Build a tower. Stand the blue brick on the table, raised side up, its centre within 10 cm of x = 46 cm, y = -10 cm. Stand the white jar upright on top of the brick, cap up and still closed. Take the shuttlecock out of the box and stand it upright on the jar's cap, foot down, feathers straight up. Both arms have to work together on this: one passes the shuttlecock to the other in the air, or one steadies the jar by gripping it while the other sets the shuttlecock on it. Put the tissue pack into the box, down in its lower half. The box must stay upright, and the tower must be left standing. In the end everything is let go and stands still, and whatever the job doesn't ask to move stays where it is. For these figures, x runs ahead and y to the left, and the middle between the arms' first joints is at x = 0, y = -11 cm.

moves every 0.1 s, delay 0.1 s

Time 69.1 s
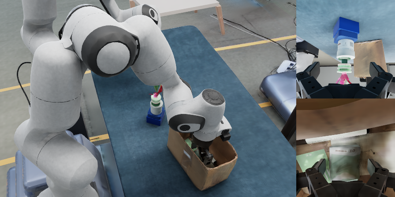C547 R545734393500600500531500405072e469586377 L503704467506553416600501507085e427582485

R499499501
R499497501
R499497501
R498497500
R498497500
R498484500
R498471500
R498450500500500500505
R495433500500501501505
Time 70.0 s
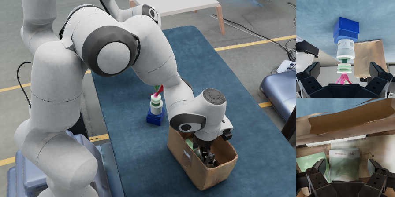C547 R547731393501600500532500405072e466585373 L503704467506553416600501507085e427582485

R492422501500502501508
R489418501
R488419500500502502506
R488421498
R490433497
